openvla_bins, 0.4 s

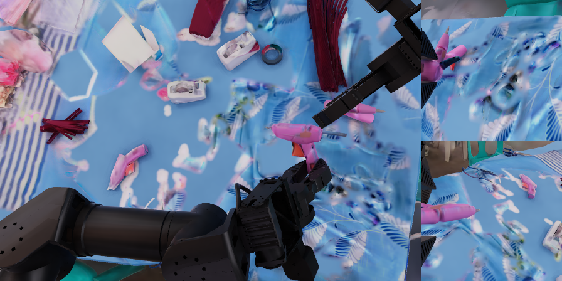R 212 -48 610, -48 47 75, 63 -42 66, 58. L 202 54 660, 54 -36 76, -77 14 62, 26. Camera 852, -24 -24 -94

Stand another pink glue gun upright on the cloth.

124 130 125 123 123 135 137 126 127 121 136 137 121 31
